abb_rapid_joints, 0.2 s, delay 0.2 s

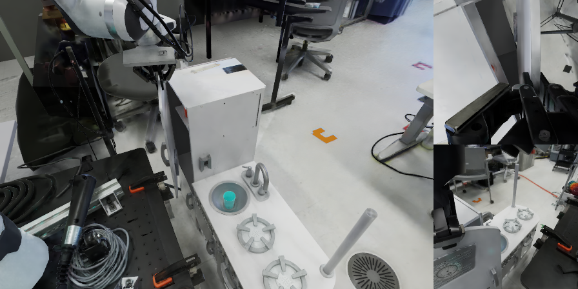R joints 5 20 38 -127 -19 149 -18, 424 409 417, 7 13 -99, -96 27 -4, 11. Camera 320 -346 865, 27 67 -70, 93 -37 0
MoveAbsJ [5.2,19.6,37.6,-126.6,-18.8,149.3,-18.2], vmax, fine, tool0;
g_MoveTo 10.7;

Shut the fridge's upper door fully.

MoveAbsJ [0.3,26.3,39.9,-118.0,-17.9,142.3,-38.8], vmax, fine, tool0;
g_MoveTo 0.4;
